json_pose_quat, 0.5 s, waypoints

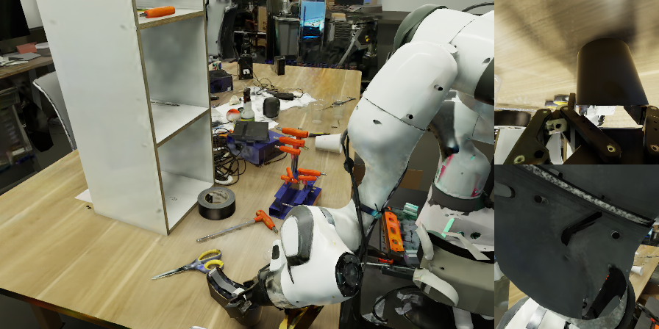R 470 381 50, 67 -24 -70, 33 94 0, 63. Camera 258 896 726, 29 -82 -50, -94 -34 0
{"arm": {"position": [0.470, 0.381, 0.050], "rotation": [0.381, 0.157, 0.909, -0.064], "gripper": 0.063}}

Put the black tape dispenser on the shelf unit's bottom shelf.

{"arm": {"position": [0.580, 0.246, 0.153], "rotation": [0.355, 0.332, 0.874, -0.009], "gripper": 0.023}}
